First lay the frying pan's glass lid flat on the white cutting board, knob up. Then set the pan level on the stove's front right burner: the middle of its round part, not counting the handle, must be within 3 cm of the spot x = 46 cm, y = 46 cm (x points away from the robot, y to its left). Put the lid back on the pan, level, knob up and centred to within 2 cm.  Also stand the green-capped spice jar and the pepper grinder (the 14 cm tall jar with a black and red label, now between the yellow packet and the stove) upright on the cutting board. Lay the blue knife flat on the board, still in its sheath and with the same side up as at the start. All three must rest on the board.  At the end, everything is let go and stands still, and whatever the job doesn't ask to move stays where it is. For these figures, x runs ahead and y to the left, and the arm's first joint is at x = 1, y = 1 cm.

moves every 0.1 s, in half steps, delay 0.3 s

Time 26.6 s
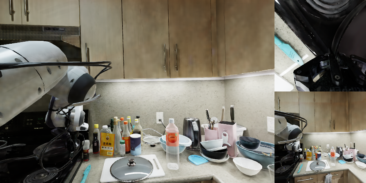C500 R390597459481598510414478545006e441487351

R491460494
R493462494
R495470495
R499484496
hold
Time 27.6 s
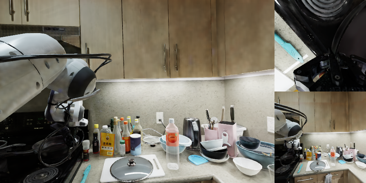C500 R389590458480598510414478546006e442482349

R498504508
R498504508
R498504508
R498504508
R504502484
R508502459
R512502431
R514498405
R518490389
R518484379
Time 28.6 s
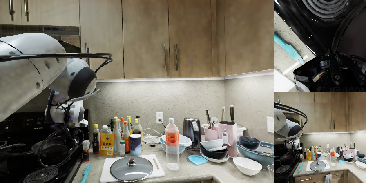C500 R389592457479597510414477545006e443481348

R519480375
R519480373
R519480373
R519482375501504496495
R519482377503504497495
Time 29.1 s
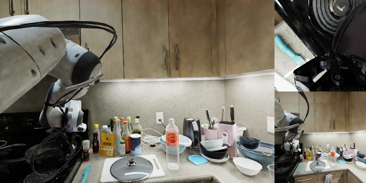C500 R392594442478597509413476544006e448473342

R518482379503504497495
R516482407503504497495
R514486415503506495495
R512488425503506497495
R508490430503506497495
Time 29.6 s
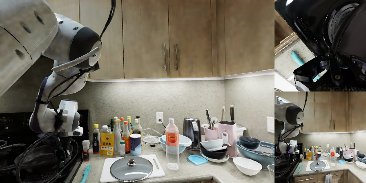C500 R394594423478597509413476543006e451462334

R505488446503504497495
R503496462505504497495
R500502473505504497495
R500508482504504499495
R501510486505504497495
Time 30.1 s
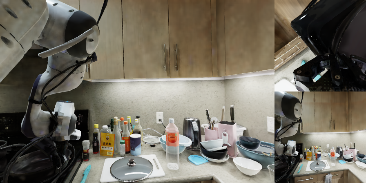C500 R396595412479597508413478544006e450457329

R500512490505504497495
R496514491507504497495
R494514492507502497495
R492514492
R491510494
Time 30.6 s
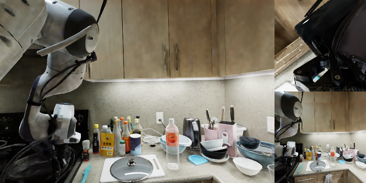C500 R397597410479597508413478545006e450457329

R491504496
R491500496
R491500496
R491500496
R491500496
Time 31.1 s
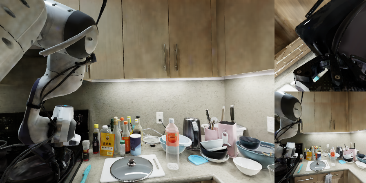C500 R398600409479598508413478545006e450458330

R493500496
R497500495
R501500496
R503500497
R505500497
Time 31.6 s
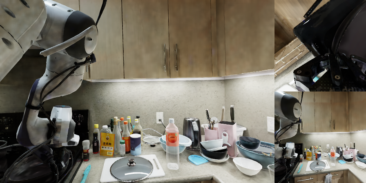C500 R396600409480597510414477545006e449458330

R505500497
R505500497
R505500497
R505500497
R505500497
R505500497
R503500497
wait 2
R500500498498500500540
R500500500498500500540
R500500500498500500540
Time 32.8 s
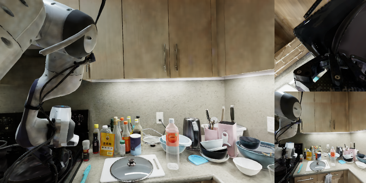C500 R396600409480597511414477545006e449457330

R499504498498500501540
R502482492496500501540
R507458489496500501535
R518432486496500501526
R528414484496498499517
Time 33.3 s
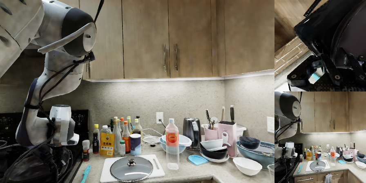C500 R397598409480597512414477545040e449456328

R548416487499494496508
R561422492501490494500
R575446503502488492500
R583466513504486493500
R587488524504484493500
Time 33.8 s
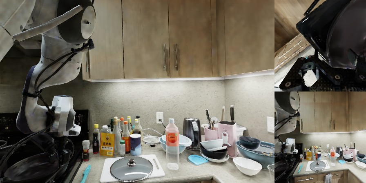C500 R399586410480597513414476546071e451451321

R585502532506482493500
R585508540506482493500
R585512551506482493500
R583516557508480494500
R583520558507480496500
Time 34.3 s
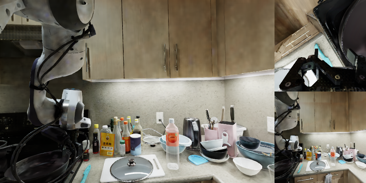C500 R415581413485598515410480539071e452448315

R583524558507480496500
R582526560507480497500
R582526560507480497500
R582526562509480498500
R584528563509482496500
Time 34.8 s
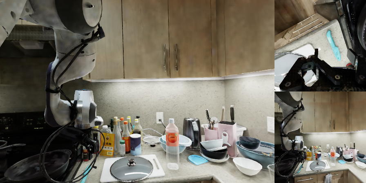C500 R431582421491598519406485530071e457450317

R584530563509482496500
R584530563509480496500
R582530562509480496500
R584532563511480496500
R586534563511482496500
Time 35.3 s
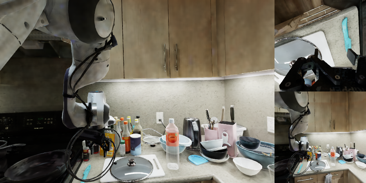C500 R447584429494597523403489521071e463455320

R586534563511482496500
R588536564511480496500
R588536564511480496500
R588538564511480496500
R584538561511482496500
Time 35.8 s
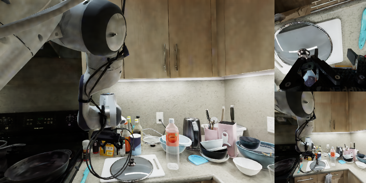C500 R462586437497596528401494512071e469461323

R576538555509484496500
R565536548509486498500
R545532537506488499500
R540530532506490499500
R537528527504490499500
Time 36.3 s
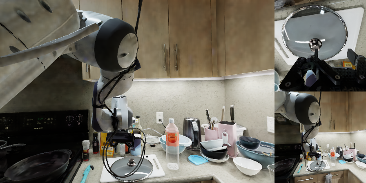C500 R476588446499594533400498503071e475468325

R535528525504492499500
R534528520504492499500
R533530518504492501500
R533530518502492500500
R533530518502492500500
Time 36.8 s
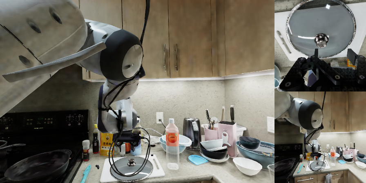C500 R482589450499593535400499500071e478473326

R531530517502492500500
R524530512502494500500
R519528508
R515526506
R513526505
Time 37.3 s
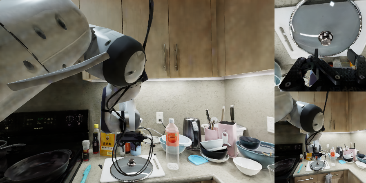C500 R485590452499593537400500497071e479475327

R514526503
R514526503
R512524503
R509516504
R503508505
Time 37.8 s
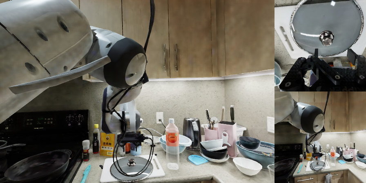C500 R486591453499593537400501497071e480476327

R499500504
R495494503
R496492501
R496494499
R499496498
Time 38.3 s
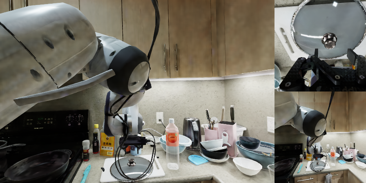C500 R488594453498593537400500495071e481479328

R499498496
R501498496
R501498496
R501498496
R501498496
R499520504
R497542514
R495562521
R495572530
R498570536
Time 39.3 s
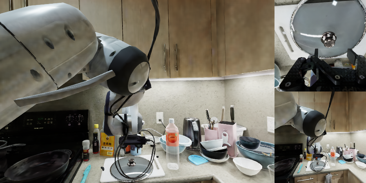C500 R487594453498593537400500495071e481480328

R500552533
R503544531
R505538530
R504536528
R504534526
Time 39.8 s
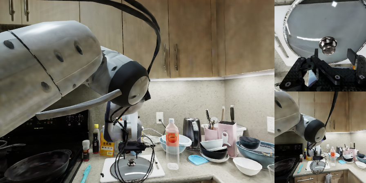C500 R486603455497593536400499494071e481486332

R503534523
R503532523
R503532521
R503530521
R502526517
